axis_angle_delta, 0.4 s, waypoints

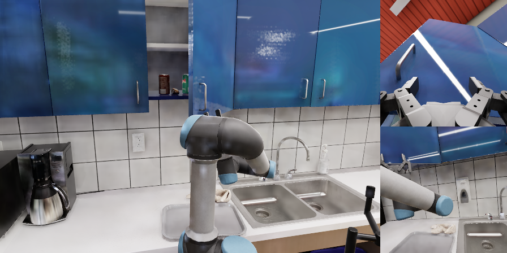R 340 -2 598, 24 20 95, 63 -78 0, 79. Camera -686 313 784, 95 -20 -22, -21 -98 0

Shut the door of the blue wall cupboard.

position: 2.3 2.7 0.0; rotation: -0.11 0.24 -0.96 6.1; gripper: 7.9
